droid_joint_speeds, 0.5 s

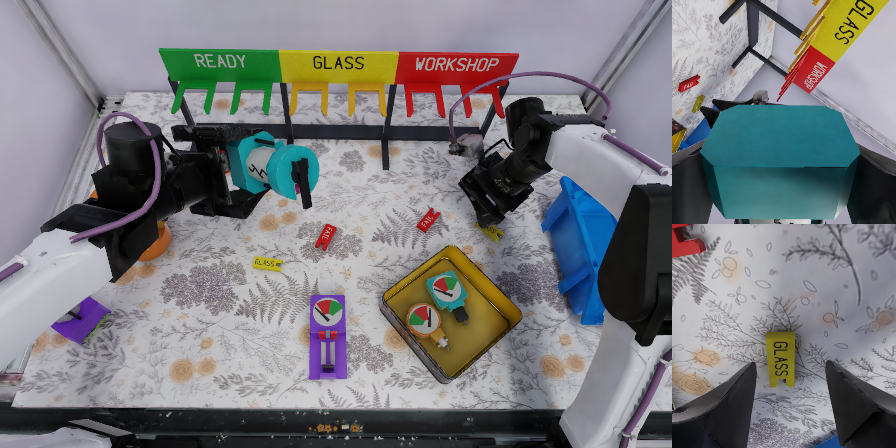R joints 1 122 93 -49 -10 -41, 429 -288 38, 21 19 -96, 69 -73 1, 52. L joints -14 82 54 0 16 -105, 402 128 224, 76 -47 -45, 56 13 82, 82. Camera 14 7 708, 50 0 -87, 1 -100 1

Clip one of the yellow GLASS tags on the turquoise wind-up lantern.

[0.00, 0.00, 0.00, -0.01, 0.00, 0.00, 0.48, 0.00, 0.00, 0.00, 0.00, 0.00, 0.00, 0.59]
